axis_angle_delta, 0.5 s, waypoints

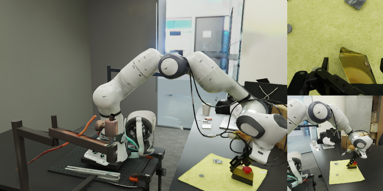R 599 144 46, -37 38 -85, 73 69 -1, 83. Camera 530 -941 613, -35 91 -21, 93 36 0

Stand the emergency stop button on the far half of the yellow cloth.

position: 2.8 -2.9 8.9; rotation: -0.04 -0.90 -0.44 0.2; gripper: 8.4
